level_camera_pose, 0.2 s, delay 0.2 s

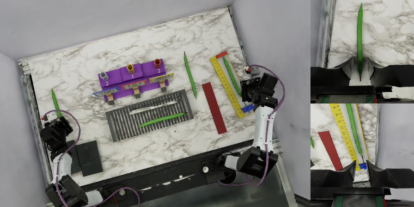R 435 1236 192, -3 89 45, 98 -6 19, 36. L -472 1323 52, -30 64 71, 92 0 39, 43. Camera 1342, 0 99 11, 100 0 0
R609809298497589545598494519036 L382831263470564571592500539043

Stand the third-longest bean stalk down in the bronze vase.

R601810316491593536595497531037 L382831263470564571592500539044
